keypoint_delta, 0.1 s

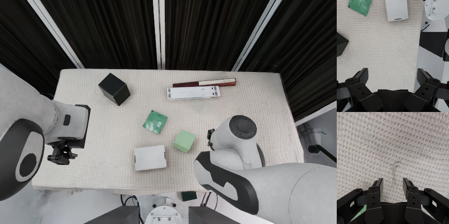R 197 778 140, 0 100 0, 28 0 -96, 36. L -253 526 122, -3 100 3, -2 2 -100, 85. Camera 849, 2 93 37, 100 -2 0

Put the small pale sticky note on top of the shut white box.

R500502502498500503502500494
